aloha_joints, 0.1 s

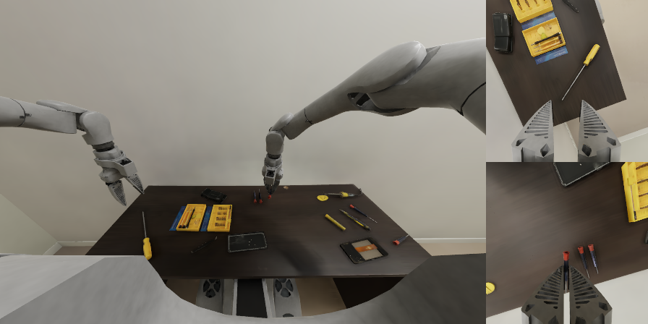R joints 29 -14 -145 -76 13 21 46, 329 -130 75, 14 -6 -99, 33 94 -1, 9. L joints -49 68 157 -75 -12 -25 -68, 213 520 149, 0 0 -100, -93 36 0, 69. Base. Camera -239 23 592, 86 0 -50, 0 -100 0
[-0.857, 1.193, 2.734, -1.314, -0.211, -0.435, -1.189, 0.57, 0.500, -0.246, -2.538, -1.329, 0.222, 0.368, 0.808, 0.07, 0.000, 0.000, 0.000]

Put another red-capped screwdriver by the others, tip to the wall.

[-0.857, 1.193, 2.734, -1.314, -0.211, -0.435, -1.189, 0.58, 0.438, -0.227, -2.509, -1.175, 0.031, 0.606, 0.711, 0.02, 0.000, 0.000, 0.000]
